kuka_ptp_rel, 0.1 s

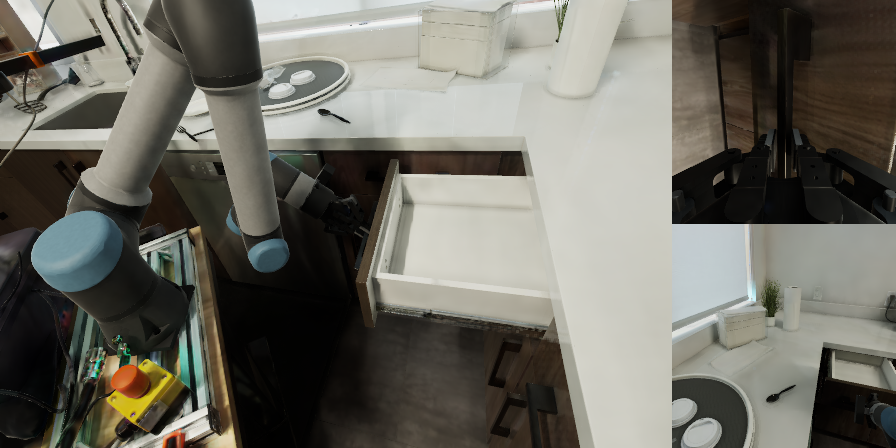R joints -246 -42 141 -232 -121 -62, 198 -432 -115, -23 -74 -63, -18 -60 78, 13. Camera -351 -446 420, 73 10 -67, -1 -99 -16

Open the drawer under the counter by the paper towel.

PTP_REL {A1 0.04, A2 0.09, A3 -0.06, A4 -0.12, A5 -0.04, A6 -0.01}
GRIP(28.5)
